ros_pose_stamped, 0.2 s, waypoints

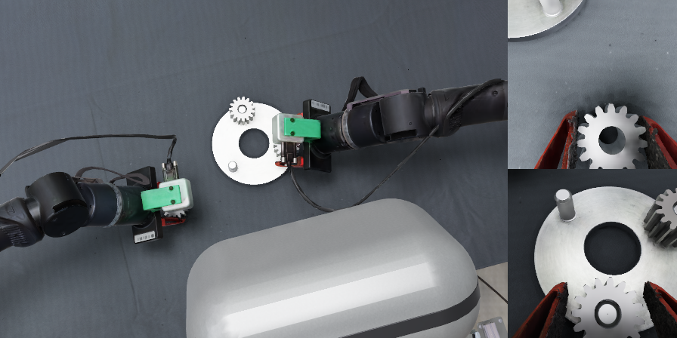R 356 -62 29, 19 67 -72, 96 -27 0, 48. L 310 131 18, -6 -57 -82, -99 10 0, 42. Camera 156 44 1018, 18 -5 -98, -26 -96 0
right_pose: {position: {x: 0.3561, y: -0.0617, z: 0.0290}, orientation: {x: -0.739, y: -0.560, z: -0.300, w: 0.225}}
right_gripper: {position: 0.0483}
left_pose: {position: {x: 0.3102, y: 0.1306, z: 0.0184}, orientation: {x: 0.639, y: -0.708, z: 0.202, w: 0.225}}
left_gripper: {position: 0.0419}

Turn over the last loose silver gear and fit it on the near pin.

right_pose: {position: {x: 0.3544, y: -0.0680, z: 0.0390}, orientation: {x: -0.737, y: -0.561, z: -0.302, w: 0.226}}
right_gripper: {position: 0.0665}
left_pose: {position: {x: 0.3139, y: 0.1314, z: 0.0977}, orientation: {x: 0.643, y: -0.651, z: 0.164, w: 0.368}}
left_gripper: {position: 0.0299}
